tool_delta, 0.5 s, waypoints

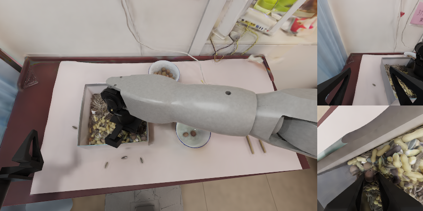R -45 562 127, 15 95 -28, -91 25 35, 32. L -296 358 61, -7 14 99, 100 0 7, 89. Camera 603, 9 92 38, 100 -10 0

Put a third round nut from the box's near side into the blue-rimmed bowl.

R499500501500500500489 L500500500500500500499
